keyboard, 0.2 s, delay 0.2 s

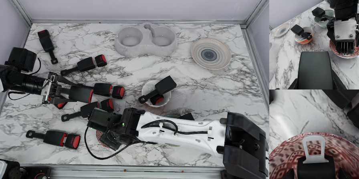R -88 675 155, -29 94 16, 51 1 86, 63. L -209 559 263, 91 41 -4, -21 37 -90, 48. Camera 720, -1 90 44, 100 1 0

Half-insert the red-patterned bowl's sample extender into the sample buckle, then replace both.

R> d7 r28 s2 x1 L> d9 r6 w4 q2 j4 x43
